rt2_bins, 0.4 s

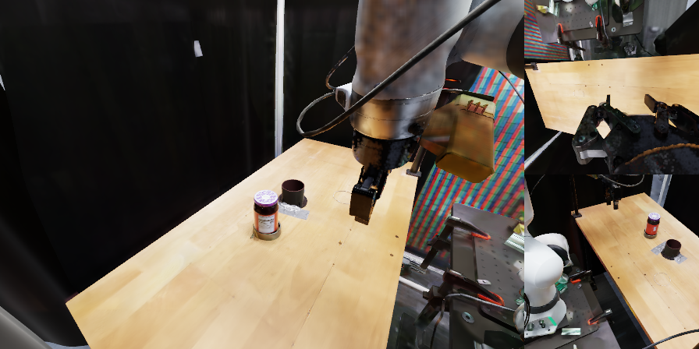R 397 303 240, -3 -27 -96, -4 96 -27, 79. Camera 351 655 486, 56 -65 -52, -77 -64 -1

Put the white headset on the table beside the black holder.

0 92 128 136 118 127 123 49
